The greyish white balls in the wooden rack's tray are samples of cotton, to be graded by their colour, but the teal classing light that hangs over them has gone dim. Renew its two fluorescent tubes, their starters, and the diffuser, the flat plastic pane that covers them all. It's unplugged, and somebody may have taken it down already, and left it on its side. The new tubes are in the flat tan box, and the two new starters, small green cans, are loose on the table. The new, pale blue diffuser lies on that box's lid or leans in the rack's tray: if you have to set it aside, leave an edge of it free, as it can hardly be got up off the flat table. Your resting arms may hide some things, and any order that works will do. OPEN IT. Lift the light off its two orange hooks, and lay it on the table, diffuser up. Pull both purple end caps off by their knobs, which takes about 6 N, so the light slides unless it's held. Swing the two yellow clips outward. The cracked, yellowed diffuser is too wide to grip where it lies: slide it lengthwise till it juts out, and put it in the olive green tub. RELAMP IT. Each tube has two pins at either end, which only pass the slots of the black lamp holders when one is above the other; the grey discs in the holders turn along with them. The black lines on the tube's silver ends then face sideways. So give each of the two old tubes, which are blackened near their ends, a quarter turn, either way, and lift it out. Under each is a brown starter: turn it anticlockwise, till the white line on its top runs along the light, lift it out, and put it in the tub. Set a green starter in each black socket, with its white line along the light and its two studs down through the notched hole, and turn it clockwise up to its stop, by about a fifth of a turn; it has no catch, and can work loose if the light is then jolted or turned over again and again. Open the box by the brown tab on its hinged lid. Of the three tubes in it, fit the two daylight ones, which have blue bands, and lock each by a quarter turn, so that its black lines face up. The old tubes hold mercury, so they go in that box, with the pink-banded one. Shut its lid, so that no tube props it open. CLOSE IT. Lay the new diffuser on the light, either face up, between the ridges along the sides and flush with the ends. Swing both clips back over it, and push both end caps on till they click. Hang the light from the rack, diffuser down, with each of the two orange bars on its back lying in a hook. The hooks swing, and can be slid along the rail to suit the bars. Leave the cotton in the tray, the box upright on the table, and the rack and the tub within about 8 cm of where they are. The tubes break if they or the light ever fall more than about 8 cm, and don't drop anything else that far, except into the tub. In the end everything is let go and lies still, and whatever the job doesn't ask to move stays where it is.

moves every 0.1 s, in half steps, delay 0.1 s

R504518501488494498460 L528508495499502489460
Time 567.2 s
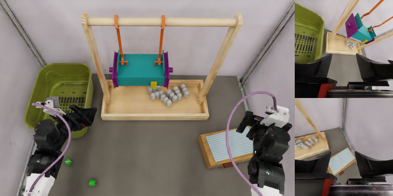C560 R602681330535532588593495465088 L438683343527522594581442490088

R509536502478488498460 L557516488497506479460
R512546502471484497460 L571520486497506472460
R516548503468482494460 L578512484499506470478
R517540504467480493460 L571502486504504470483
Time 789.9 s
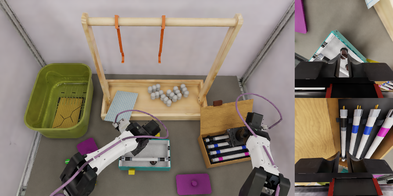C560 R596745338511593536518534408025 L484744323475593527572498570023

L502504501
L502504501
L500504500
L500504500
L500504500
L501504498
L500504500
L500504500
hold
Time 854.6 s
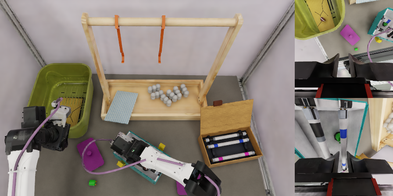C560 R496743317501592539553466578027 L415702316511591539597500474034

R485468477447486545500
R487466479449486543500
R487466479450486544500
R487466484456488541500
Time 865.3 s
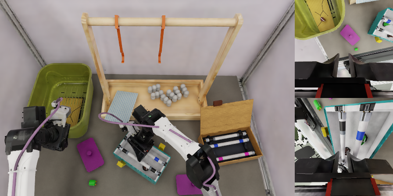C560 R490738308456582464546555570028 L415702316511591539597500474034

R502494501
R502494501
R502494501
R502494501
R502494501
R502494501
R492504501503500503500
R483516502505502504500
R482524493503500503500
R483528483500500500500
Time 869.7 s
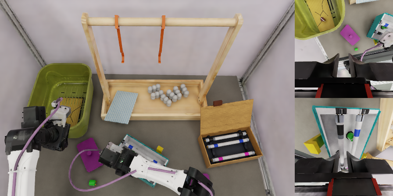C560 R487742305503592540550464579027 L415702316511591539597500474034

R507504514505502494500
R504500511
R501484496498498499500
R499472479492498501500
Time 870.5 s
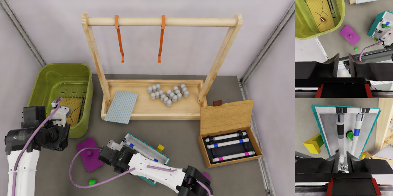C560 R488741306506593537551466579027 L415702316511591539597500474034

R485478477443490544500
R482470475442488548500
R479466472441488550500
R477462471442488551500
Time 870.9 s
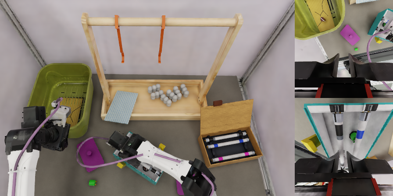C560 R490743307492599510556496583027 L415702316511591539597500474034

R478458474444488552500
R478460474444488552500
R478464476449488549500
R480470481456490544500
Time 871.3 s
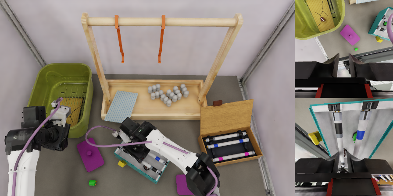C560 R491740309475596489556524579027 L415702316511591539597500474034

R478480479462490536500
R478488476461490535500
R475490474459490534500
R473488473461492535500
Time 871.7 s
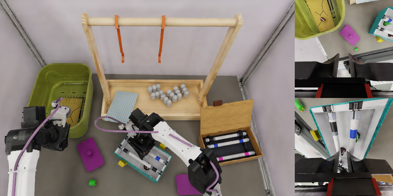C560 R493740311467592480555536575027 L415702316511591539597500474034

R472486471469490531500
R470484470477490528500
R470484470484490523500
R472484471486492520500
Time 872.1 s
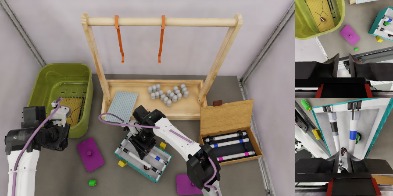C560 R493741311462588471552546572027 L415702316511591539597500474034

R471484473486492520500
R472484474486492520500
R474484475486494520500
R477486478486496517500
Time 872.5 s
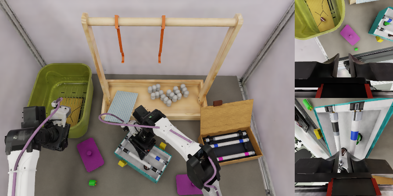C560 R492740311460586469549548572027 L415702316511591539597500474034

R480488481488498514500
R486490486492498509500
R491492490495498506500
R495496493
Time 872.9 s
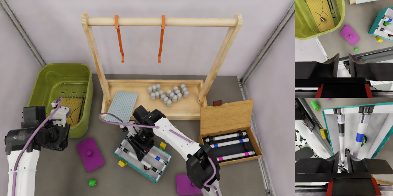C560 R490739309456583466546554570027 L415702316511591539597500474034

R498498496
hold
hold
hold
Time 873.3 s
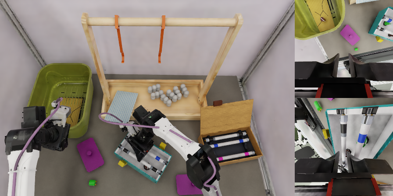C560 R489738308455582464545555570027 L415702316511591539597500474034

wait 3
R495514496
R491526490501496498500
R493526489
R498526490
R502524494
R502522494
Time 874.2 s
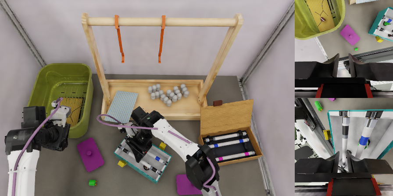C560 R488739307455582465543555572027 L415702316511591539597500474034

R502520494
R504518495
R504516495498500496473
R504510498500502497473
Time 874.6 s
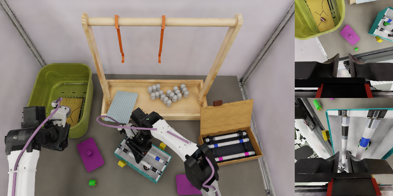C560 R488741307456582464543555572018 L415702316511591539597500474034

R503504500498502499483
R503502500500502500485
R503502500500502500485
R503502500500502500485
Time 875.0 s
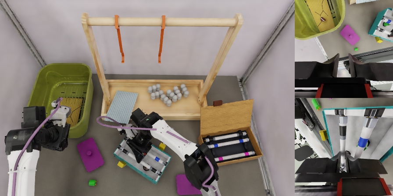C560 R488742307456582464544555571015 L415702316511591539597500474034

R506506508515502489490
R510510516528504479490
R510510519543506470490
R512510523553506464490
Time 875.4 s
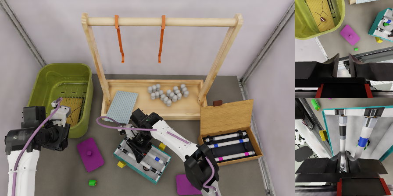C560 R488742307457584467545552573015 L415702316511591539597500474034

R512510523559506460490
R515508526559508460490
R515506526559508460490
R516506524559508460490
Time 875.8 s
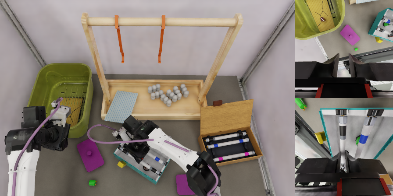C560 R488742307471595488551526582015 L415702316511591539597500474034

R518504525558508462490
R518502525556508464490
R518500525555508465490
R518498525554508467490
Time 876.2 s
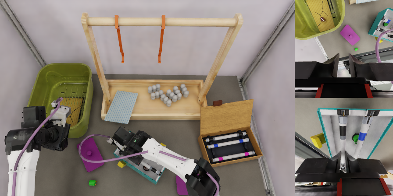C560 R488742307486598512553497585015 L415702316511591539597500474034

R513500516547506469490
R509502508539504475490
R506504505529502480490
R506504505519502487490
